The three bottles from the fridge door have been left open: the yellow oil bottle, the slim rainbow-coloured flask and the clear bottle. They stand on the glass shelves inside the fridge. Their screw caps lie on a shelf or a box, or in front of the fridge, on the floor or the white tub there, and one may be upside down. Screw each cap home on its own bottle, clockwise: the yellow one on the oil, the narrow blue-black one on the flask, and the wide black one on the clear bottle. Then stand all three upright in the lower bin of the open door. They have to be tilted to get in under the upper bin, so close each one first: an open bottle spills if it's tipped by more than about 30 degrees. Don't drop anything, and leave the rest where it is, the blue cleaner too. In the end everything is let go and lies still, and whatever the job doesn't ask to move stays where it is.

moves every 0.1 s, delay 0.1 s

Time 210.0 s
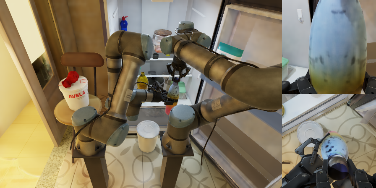C537 R554638466499600500589501454033 L559670467592526530531500405068

R500501500500515500490
R500501500500515500490
R500500500499515500490
R500500500499515500490
R500500500499515500490
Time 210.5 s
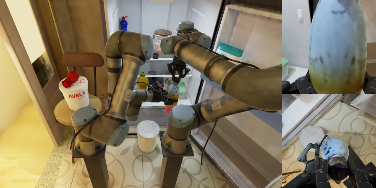C537 R554638466499600500576501434033 L559670467592526530531500405068

R501500500500515500490
R501500500500516500490
R501500500500516499490
R500500500500516499490
R500500500500515500490
